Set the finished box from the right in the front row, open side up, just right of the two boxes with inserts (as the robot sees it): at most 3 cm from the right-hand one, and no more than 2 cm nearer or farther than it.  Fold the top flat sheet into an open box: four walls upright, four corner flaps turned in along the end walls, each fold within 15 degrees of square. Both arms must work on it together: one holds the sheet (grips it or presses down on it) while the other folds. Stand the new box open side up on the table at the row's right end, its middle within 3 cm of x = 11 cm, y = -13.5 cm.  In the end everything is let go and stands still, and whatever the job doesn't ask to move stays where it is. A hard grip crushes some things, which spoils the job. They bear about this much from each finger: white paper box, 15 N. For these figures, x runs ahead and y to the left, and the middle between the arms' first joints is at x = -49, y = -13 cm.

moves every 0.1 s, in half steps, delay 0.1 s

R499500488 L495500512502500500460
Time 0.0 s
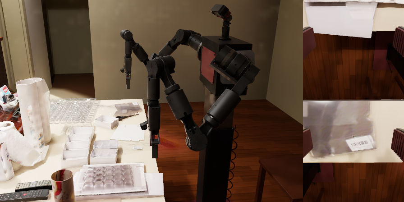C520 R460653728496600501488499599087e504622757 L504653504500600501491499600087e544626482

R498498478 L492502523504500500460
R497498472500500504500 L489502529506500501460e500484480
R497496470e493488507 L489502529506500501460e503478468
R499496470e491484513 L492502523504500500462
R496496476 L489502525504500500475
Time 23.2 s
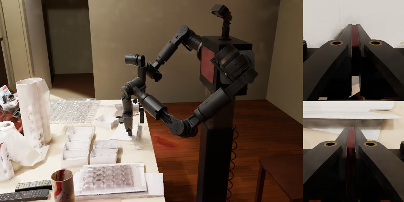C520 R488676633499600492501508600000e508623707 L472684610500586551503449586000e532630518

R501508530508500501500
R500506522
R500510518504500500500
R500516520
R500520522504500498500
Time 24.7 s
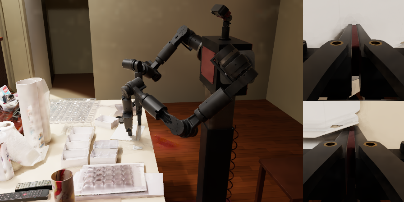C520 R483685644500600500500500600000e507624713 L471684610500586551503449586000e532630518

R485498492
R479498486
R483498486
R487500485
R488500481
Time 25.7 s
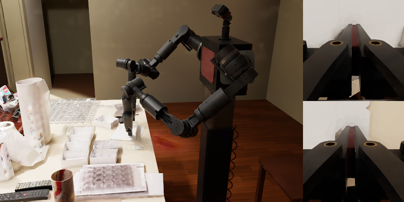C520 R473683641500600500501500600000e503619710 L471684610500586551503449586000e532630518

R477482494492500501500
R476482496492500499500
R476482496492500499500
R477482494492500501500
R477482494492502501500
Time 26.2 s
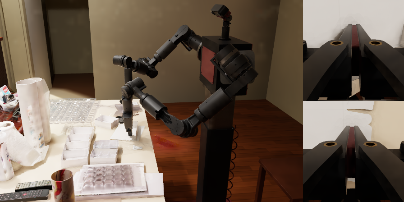C520 R468679640500600494501506600000e501618711 L471684610500586551503449586000e532630518

R482488496
R487490489494500499500
R488488479492500499500
R486486477492500501500
R486486477492500501500
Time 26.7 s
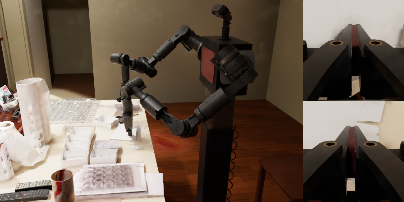C520 R464675636499599487501513599000e500616712 L471684610500586551503449586000e532630518

R491492485
R493492485494500499500
R490490479492500499500
R486488475492500499500
R488486475492500499500
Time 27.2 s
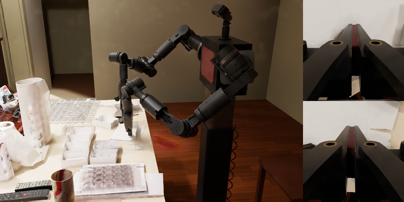C520 R461673632499598482501518598000e500616711 L471684610500586551503449586000e532630518

R494490483e505502490
R496496481496502502500e507504489
R498498476494502501500
R499498474
R498500476496500500500
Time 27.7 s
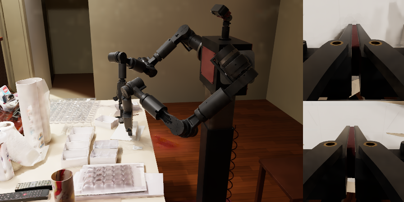C520 R459671626499597476501524597000e500615708 L471684610500586551503449586000e532630518

R500498478494500499500
R500498480
R498498482496500500500
R500498484
R499498486
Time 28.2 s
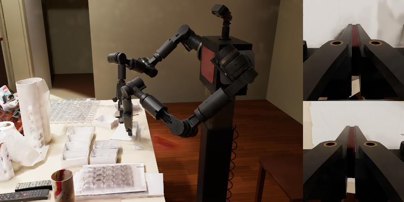C520 R459671621499596473501527596000e501615706 L471684610500586551503449586000e532630518

R499500488498500500500
R499504494
R500508498
R500508500
R502510500
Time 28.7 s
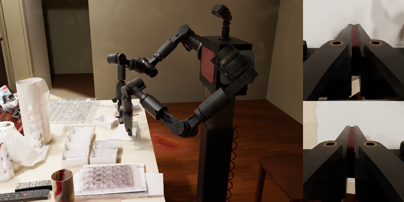C520 R459671619499596472501528596000e501615705 L471684610500586551503449586000e532630518

R500508500
R500508500
R500506500
R500506500
R500506500
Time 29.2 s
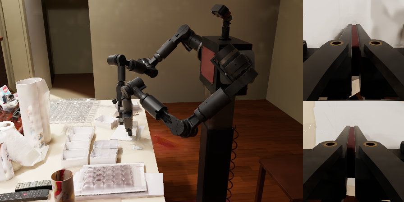C520 R458673618499596471502529596000e501616705 L471684610500586551503449586000e532630518

R500506500
R500504500
R500504500
R500504500
R500506500
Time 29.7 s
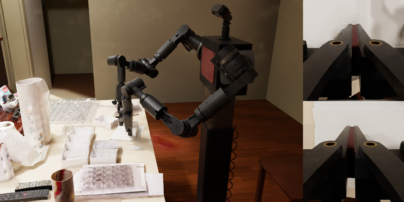C520 R458674618499596471502529596000e502616705 L471684610500586551503449586000e532630518

R502506502
R500506500
R500506500
hold
hold
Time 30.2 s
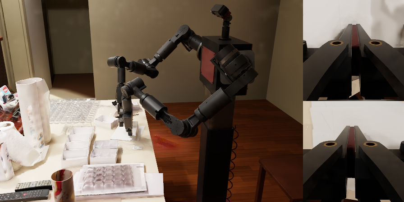C520 R458675619499596471502529596000e502616705 L471684610500586551503449586000e532630518

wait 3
R490502495
R479504488
R475506485
R475504485498500498500
R475504485
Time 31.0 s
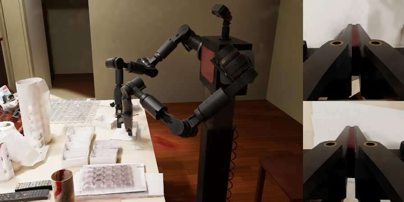C520 R455677617499596472501528596000e501614703 L471684610500586551503449586000e532630518

R475504485
R475504485
R479504488
R483512492
R484520496
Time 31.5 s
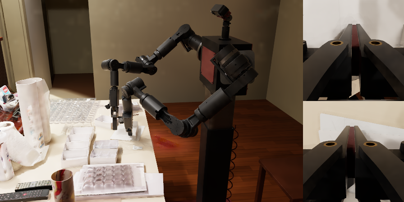C520 R449679613500596471501529596000e500609699 L471684610500586551503449586000e532630518

R486524501
R492516501
R496518500
R500526500
R502522500
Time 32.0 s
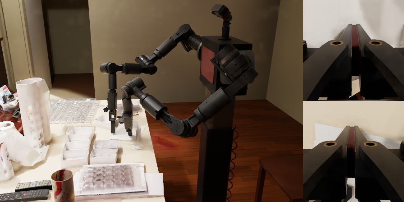C520 R447684613500596471501529596000e500608698 L471684610500586551503449586000e532630518

R502514500
R502504500
R506500501
R510498501
R514498499
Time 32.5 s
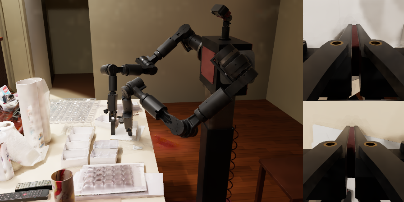C520 R447685613499596470501530595000e500609698 L471684610500586551503449586000e532630518

R510498501
R504496500
R504490500
R506486501
R506480501
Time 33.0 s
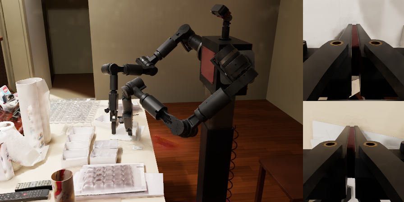C520 R448684613499596471501529596000e500610699 L471684610500586551503449586000e532630518

R506478499
R494486499500498496500
R482494500501498494500
R486508501501500492500
R494518499499502492500
